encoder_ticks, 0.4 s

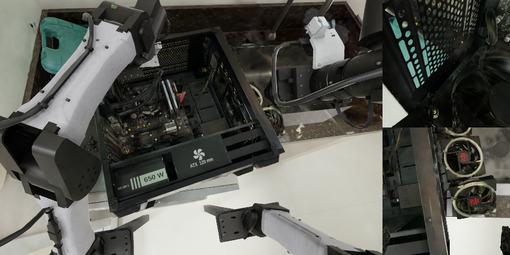R joints -14 78 98 -84 -7 -13, 277 -274 299, 44 2 -90, 1 -100 -2, 94. L joints -26 127 125 -73 -40 51, 479 120 188, 46 49 -73, -79 -14 -59, 18. Camera 95 -13 613, 36 -12 -93, -14 -99 7
1885,2939,3164,1087,1968,1903,94,1747,3492,3467,1221,1589,2631,18

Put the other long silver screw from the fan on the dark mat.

1885,2939,3164,1087,1968,1903,94,1762,3467,3433,1259,1600,2654,19
